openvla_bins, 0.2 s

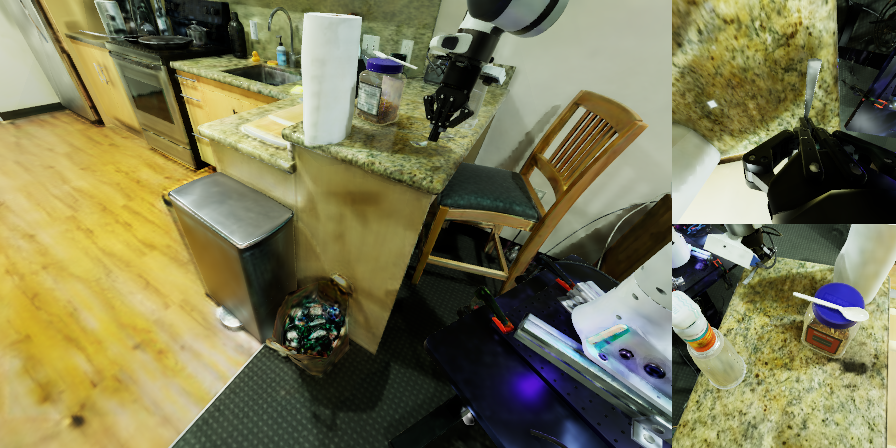R 248 -222 680, -26 83 49, 62 54 -58, 5. Camera 319, 6 -76 -65

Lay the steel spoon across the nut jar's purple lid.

127 124 128 128 135 135 0
